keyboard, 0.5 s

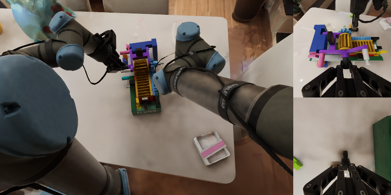R 100 738 449, -1 100 -7, -100 0 1, 14. L -161 645 495, 50 87 4, 10 -1 -99, 22. Camera 758, -7 88 46, 100 8 0

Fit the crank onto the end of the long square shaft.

R> r29 s1 x14 L> x22
